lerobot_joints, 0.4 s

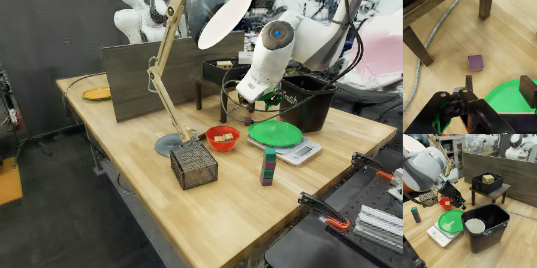R joints -2 20 0 -138 -108 154 -36, 525 -58 101, 46 -45 -77, -71 -71 -1, 60. Camera 29 567 434, 69 -53 -49, -61 -79 -2
{"j1.pos": -2.1, "j2.pos": 19.9, "j3.pos": 0.3, "j4.pos": -137.7, "j5.pos": -107.8, "j6.pos": 153.6, "j7.pos": -35.8, "grip.pos": 68}

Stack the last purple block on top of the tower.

{"j1.pos": -4.8, "j2.pos": 25.9, "j3.pos": -0.8, "j4.pos": -131.1, "j5.pos": -109.5, "j6.pos": 161.3, "j7.pos": -41.0, "grip.pos": 69}
